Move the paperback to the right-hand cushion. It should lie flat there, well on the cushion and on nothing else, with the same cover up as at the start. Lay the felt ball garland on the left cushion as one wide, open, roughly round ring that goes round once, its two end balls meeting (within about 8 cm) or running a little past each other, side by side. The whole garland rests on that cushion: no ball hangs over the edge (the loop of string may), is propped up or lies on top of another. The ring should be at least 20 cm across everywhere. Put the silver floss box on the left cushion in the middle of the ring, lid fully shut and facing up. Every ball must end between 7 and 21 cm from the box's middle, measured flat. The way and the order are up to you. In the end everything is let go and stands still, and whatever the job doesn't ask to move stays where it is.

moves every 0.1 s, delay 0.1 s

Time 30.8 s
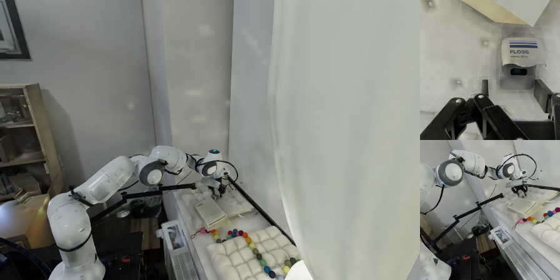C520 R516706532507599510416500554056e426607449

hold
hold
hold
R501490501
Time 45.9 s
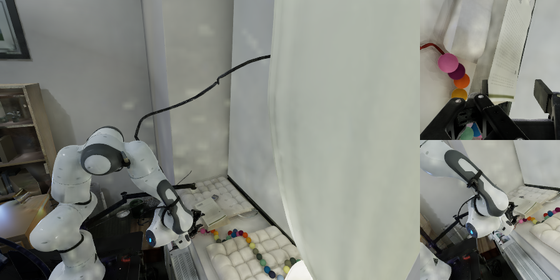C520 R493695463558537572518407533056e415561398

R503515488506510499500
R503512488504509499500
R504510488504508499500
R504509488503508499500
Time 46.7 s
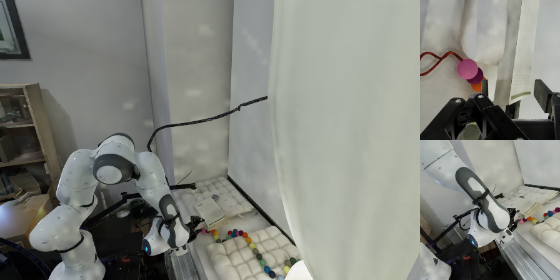C520 R493702462564532570522405524056e423567397

R504501489501505499500
R505499489500505499500
R504498489500505499500
R504498489500505499500
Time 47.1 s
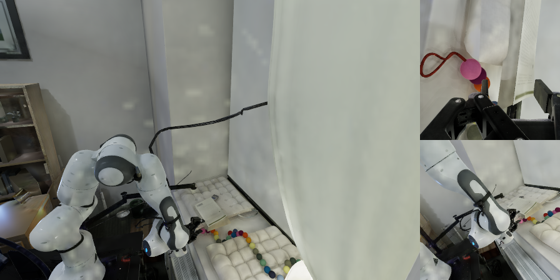C520 R493703462565532569522405523056e424568397

R502498491500504499500
R499499494
R497499497
R496499500
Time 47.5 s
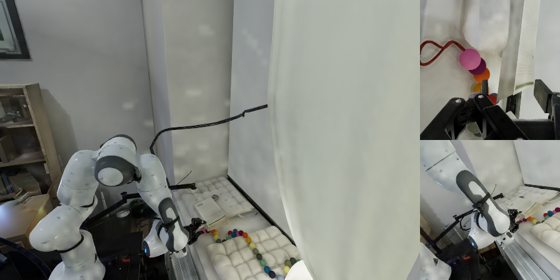C520 R495703459568531567522405522056e424568396

R497499501
R498498502
R499498502
R499498501
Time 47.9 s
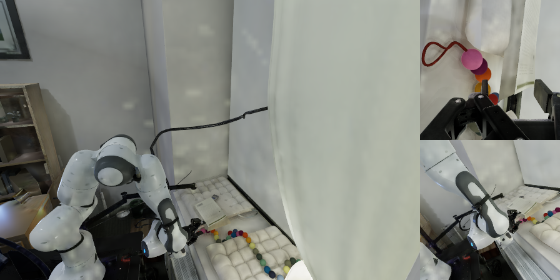C520 R494704459568531566522405521056e424568396

R500498501
R500498500
R500498499
hold
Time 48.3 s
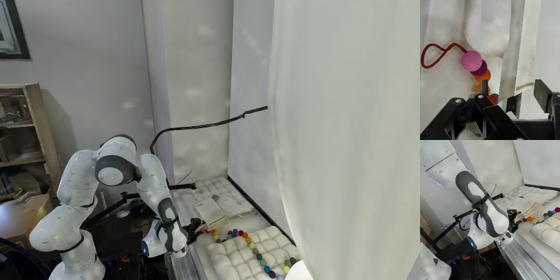C520 R494703460568531567522405522056e424568397

hold
hold
hold
hold
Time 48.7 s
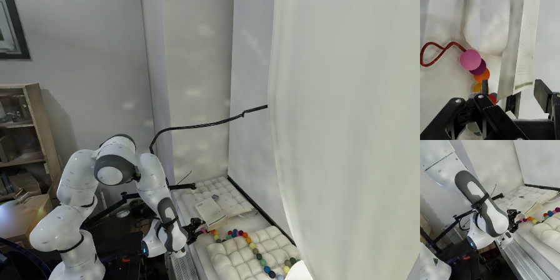C520 R494703459568531566522405522056e424568397

R506502506
R512504512
R517505517
R521507519
R518510515
R517513514
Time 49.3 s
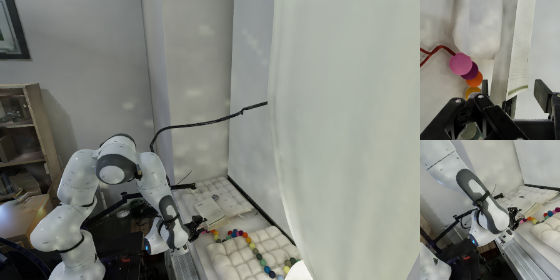C520 R497701463569529567520404521056e424568398

R516514512
R516514512
R514514510
R513514510500500503500
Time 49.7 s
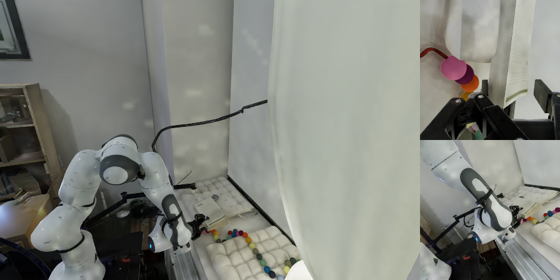C520 R499702465569529567520404521056e425569400

R513513510e514514495
R513513511e514514495
R514512511
R513512508
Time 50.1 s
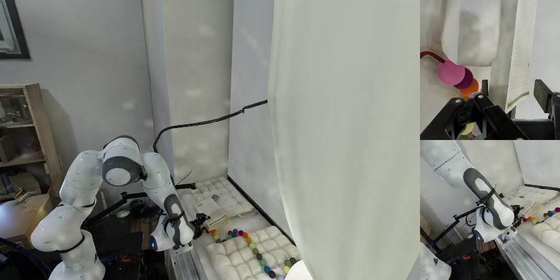C520 R501702468568529567520404521056e427571400

R511511505
R509510503
R508510503
R507510502
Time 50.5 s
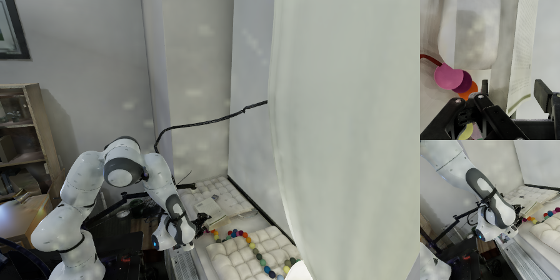C520 R502703469568529567520404521056e427572400

R507510502499500502460
R506509501499500502460
R504507500499500501460
R503503501500500500460
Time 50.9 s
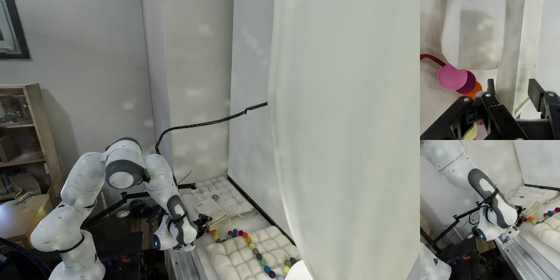C520 R504705469568531567523405521039e429573400

R501500502500499499464
R499501501500499500464
R498502501500499500465
R498501501
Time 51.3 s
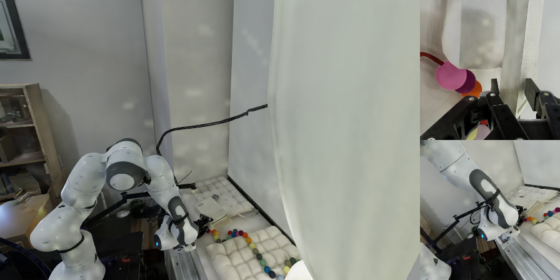C520 R505705469568531567522405521035e429574399

R498501501
R498501501
R498501501
R498501501
R498501501
R498501501
R498501501
R498501501
R498501501
R498501501
R498501501
R497501501
R497501500
R497501500
R497501500
R498501500
R498492501501500499490
R498483501502500497490
R498473501503500496490
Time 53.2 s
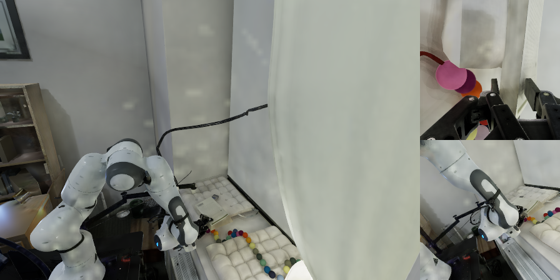C520 R505705469568530567522405521035e429574399

R498463500504500495490
R499448499504501496490
R500435498504501496467
R502426492503502497469
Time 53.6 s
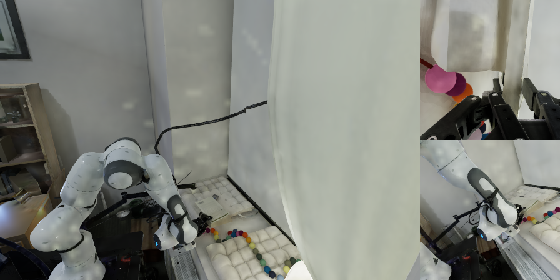C520 R504700471568527568519404519029e427571399

R503423485502502498473
R508433469502504499474
R514442456502506499474
R517452450502506499490
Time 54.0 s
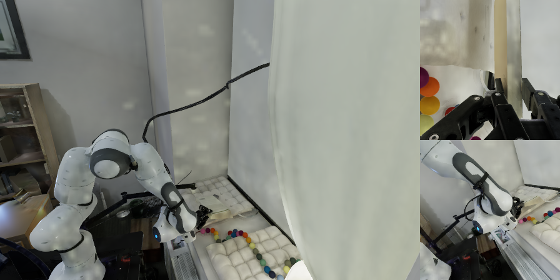C520 R504688469567527569519404520025e418563399

R519463446503507499490
R520470446503507499490
R521474446503507499490
R517475459503506498490
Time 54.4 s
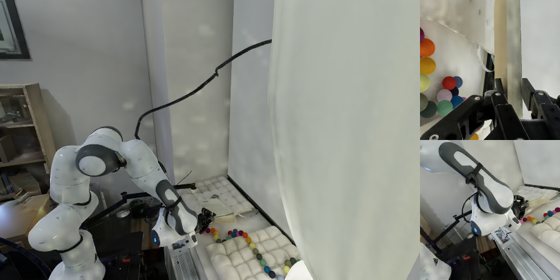C520 R509684455569529566520404521025e413560395

R519474459503506498490
R521473459504506498490
R524473453504506498490
R523471461504506497490
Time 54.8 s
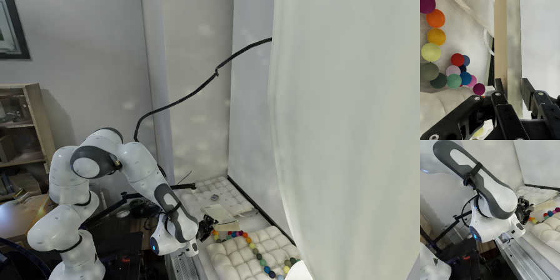C520 R511685444570531564522405521025e413560392

R525471459504506497490
R526472458504506497490
R527473453504506497490
R525474461504505497490
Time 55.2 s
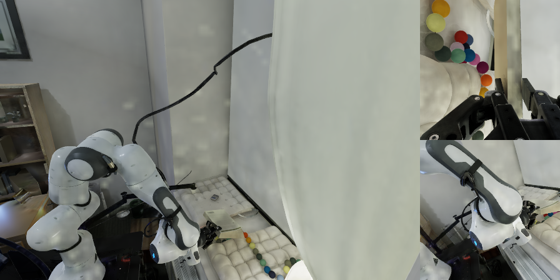C520 R515685433572532562523405521025e413560389

R526475459504506497490
R527477458505506497490
R529478453505506497490
R527478461505505497490
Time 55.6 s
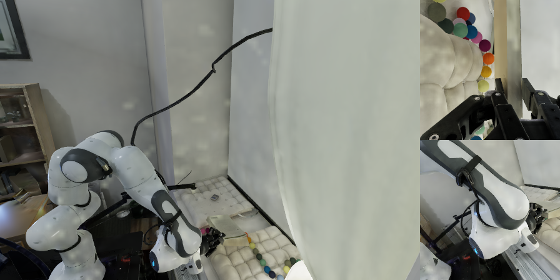C520 R519685422574532560524405521025e414560386

R528478458504506497490
R528478457504506497490
R529478454504506497490
R527478460504505497490
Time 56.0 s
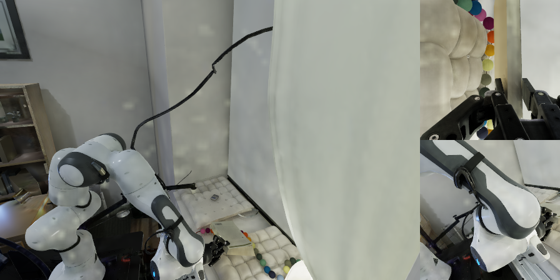C520 R523685411575533557525406521025e415562383

R526479463505505497490
R524480467505505497490
R523480470505505497490
R522479472504505497490
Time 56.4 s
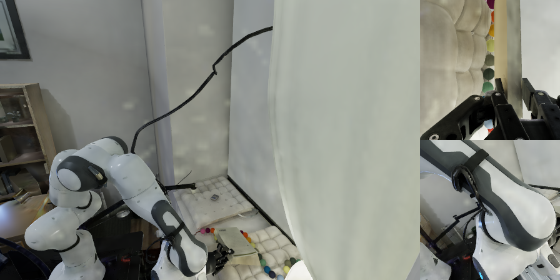C520 R526686402576534556527406521025e417563381

R521478475504504496490
R519476481504504496490
R517479485504504496490
R515482487504504497490
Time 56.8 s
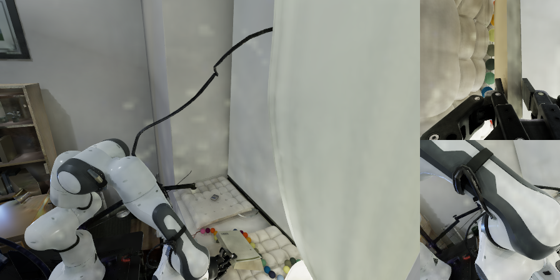C520 R529687398576534555527406521025e418565379

R514485487504503497490
R514488486503503497490
R514490486503503497490
R513490487503503497490
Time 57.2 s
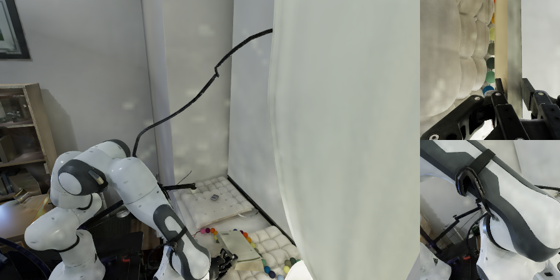C520 R529688397576534555528406520025e419565379

R512488487502503497490
R511487488502503497490
R510486489502503497490
R509486489502503497490
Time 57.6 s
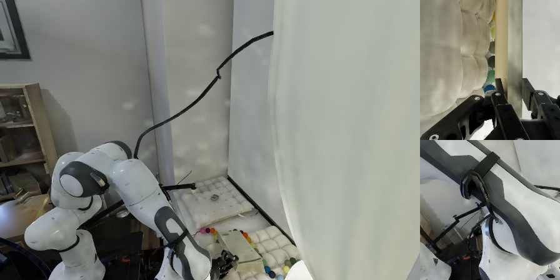C520 R530688397577534555528406519025e420566378

R509485489502503497490
R509485489502503497490
R508486491502503497490
R506488496502502498490
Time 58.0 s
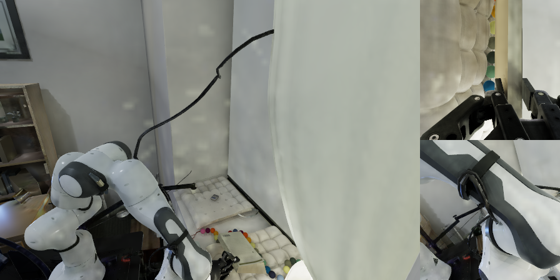C520 R531688394578533553527406519025e420566378

R504490502
R502492505
R501494505
R500496504
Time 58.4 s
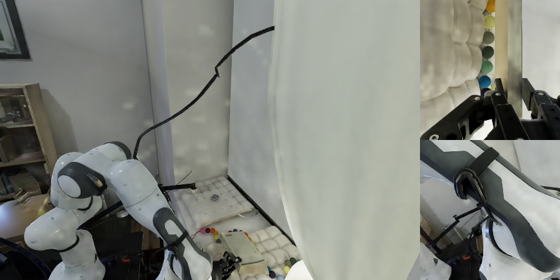C520 R533686393579531553526405518025e419566377

R499497503
R498498502
R498499501
R497500501
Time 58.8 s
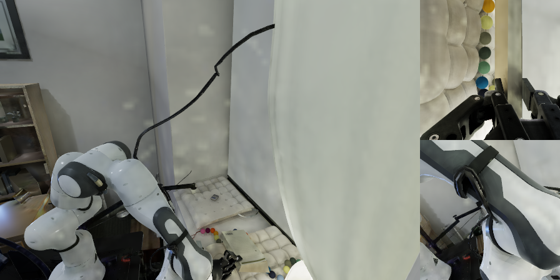C520 R533685394579531553526405517025e419566377

R497500501
R497501501
R497501500
hold
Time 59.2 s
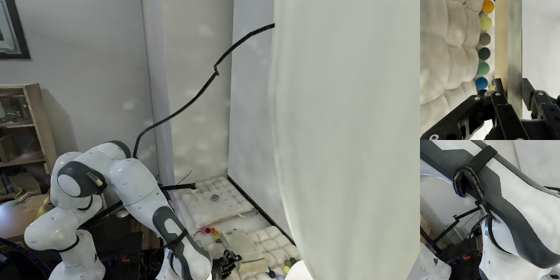C520 R533685394579531553526405517025e419566378

hold
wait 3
R496507497
R493511496
R493512497
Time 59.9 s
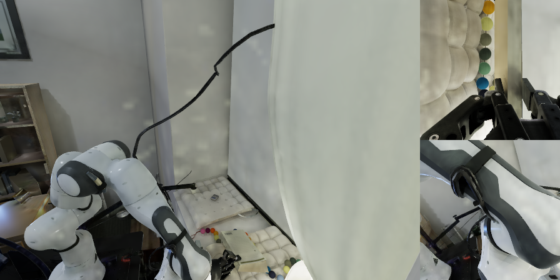C520 R532685394579531553526405517025e419566378

R494514498
R496514498
R498513499
R500513499499499498516
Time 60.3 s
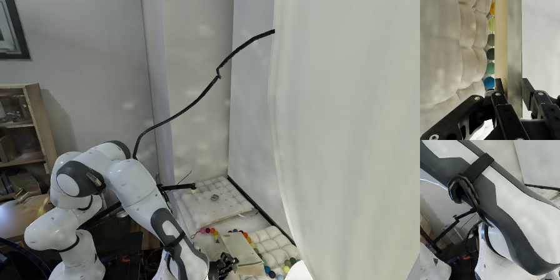C520 R530688393579533552528406516025e419566377

R502514500499499498516
R502512500499499498516
R502514500498498499510
R502515500497498501500
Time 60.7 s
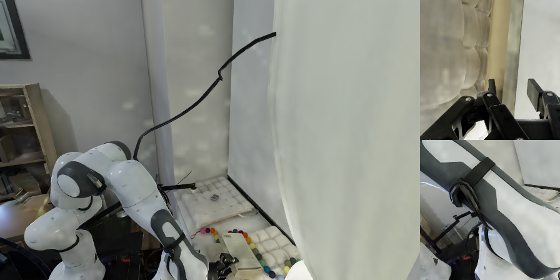C520 R529688393579533552529406516041e419566377

R502517500496498502500
R502518500495498503500
R502520500494498504500
R503519500494498505500
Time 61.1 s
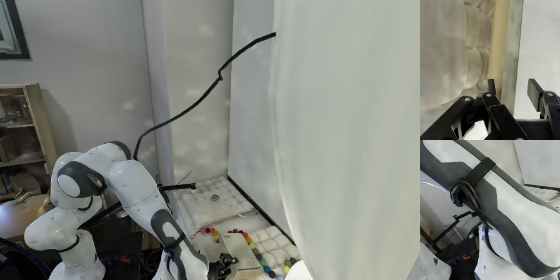C520 R529689393578534552530406517041e419566377

R503517500495498504500
R504515500496498503500
R503513500497498502500
R503513500498498502500
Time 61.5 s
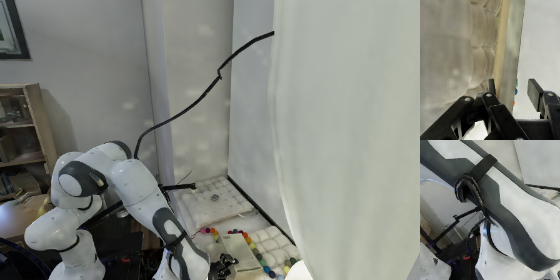C520 R529691393578537551532407519041e419566378

R503513500498498502500
R503512500498498502500
R502511500
R502508501
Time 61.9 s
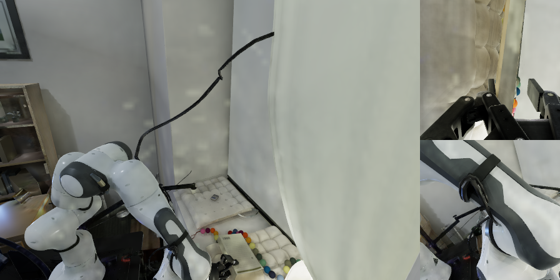C520 R529692393577539551533408521041e420567378

R501505501
hold
hold
R499498501
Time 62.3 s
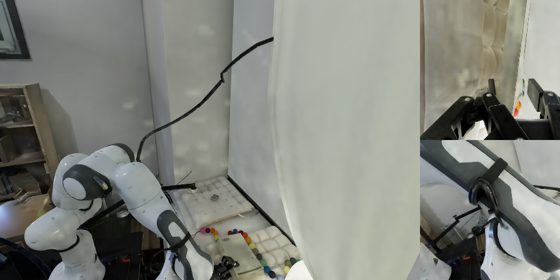C520 R530694393576540551533408522041e422568378

R499497501
R499497501
R499497501
R499497500
R499497500
R499497500
R499497500
R492497497500502499500
R485498494500503500500
R478499491500505500500
R473498488500507499500
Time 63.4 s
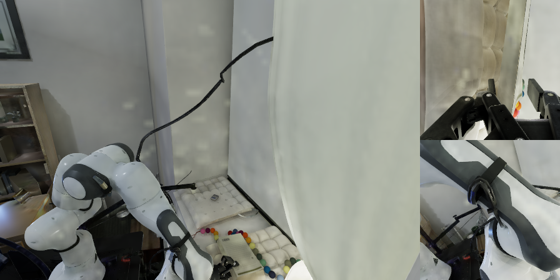C520 R529695393576540551534408522042e421568378

R471495487500508499500
R471492488499509499500
R473479497497510503500
R475470506495511507500
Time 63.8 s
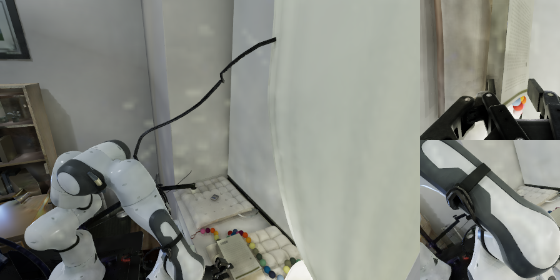C520 R523694390578542547537409520042e417564379

R476460520491511513500
R476453533489510518500
R478461544488505519495
R480472548487500519495
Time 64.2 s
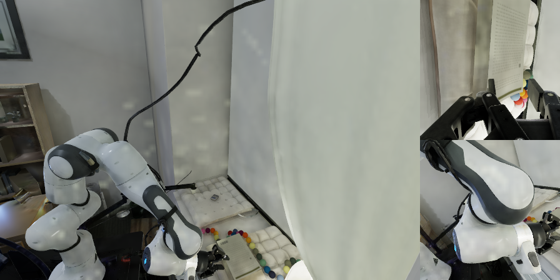C520 R518685395575556536550417525041e407556387

R484488534491499514500
R488503531491495514500
R493513530490492514500
R497515523492493512500
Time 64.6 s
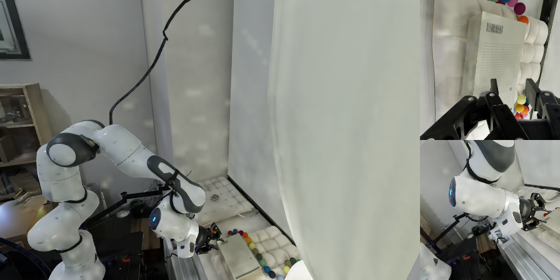C520 R513678408564570531560429537036e399552395

R499517532491492513500
R499518531491492513500
R500518528492493512500
R498517521495496509500
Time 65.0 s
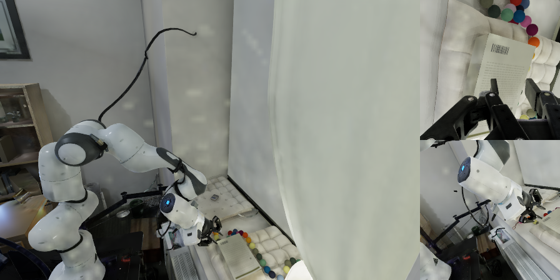C520 R513678417553580529563440550036e400553397

R494518519495496509500
R492519516495496509500
R492519521493494511500
R490519520494495510500
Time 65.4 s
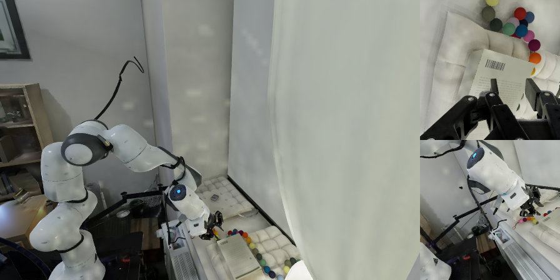C520 R514680424546585527563448557036e401553399

R489518515496497509500
R488520522494494512500
R488522529491491516500
R489521525492492515500
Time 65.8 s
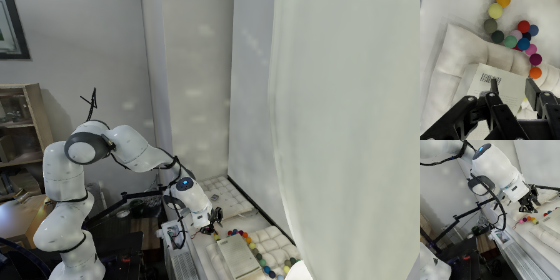C520 R513681431539589523563456564036e402554402

R492520530491492516500
R494521533490490517500
R497520524491492515500
R499521528490491515500
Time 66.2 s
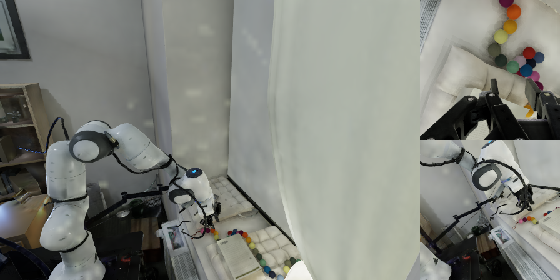C520 R509683442526595517560470574036e403555405

R499522530488490517500
R500521523490492515500
R501526527490492514500
R500531528489492514500
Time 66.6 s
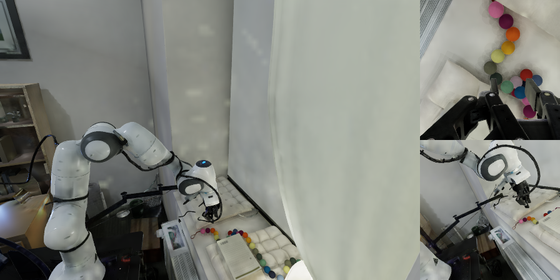C520 R508684453514598510555484582036e407558410

R499533524490493514500
R499537521492495511500
R500539515494497509500
R499539509495498507500
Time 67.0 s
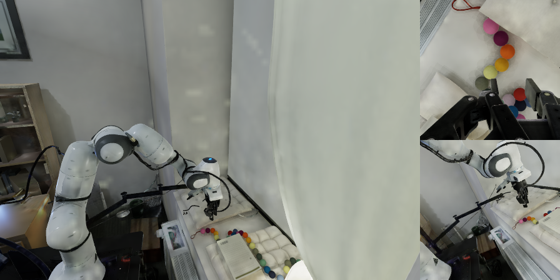C520 R507690462506600504550494586036e412563416

R497536505496499506500
R497532502497499505500
R497527501497500505500
R498524500498500504500
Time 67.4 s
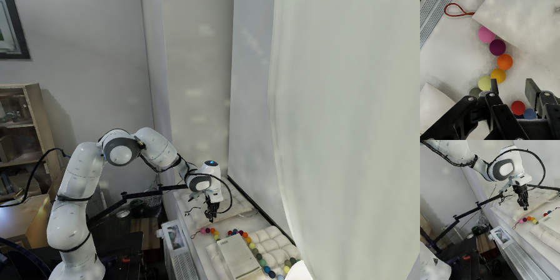C520 R507697465503600502549497587036e416567420

R498523500498500503500
R498522499498500503500
R498523499498500503500
R498523500498500503500
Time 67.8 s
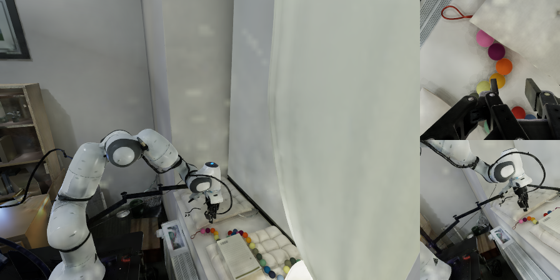C520 R506700467502600501549498587036e417568421

R499521498
R500518497
R500516496
R500515496
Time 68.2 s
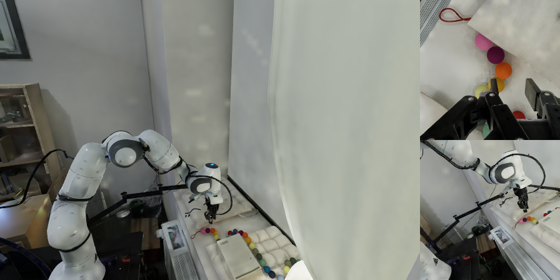C520 R506701468501600501549499587036e418569422

R499514496
R499514495
R499513496
R500509497
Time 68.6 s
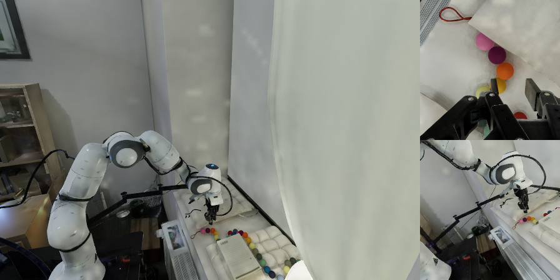C520 R506703467501600500549500587036e419570423

R500505499
hold
R499498501
R499497500
